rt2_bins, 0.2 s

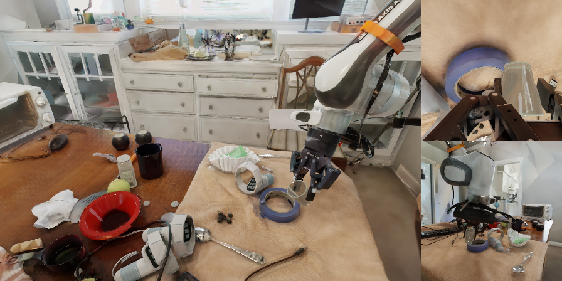R 419 24 80, 6 39 -92, -79 59 20, 46. Camera 384 532 507, 45 -73 -51, -85 -52 -1

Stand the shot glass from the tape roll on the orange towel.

0 122 126 126 146 111 140 237
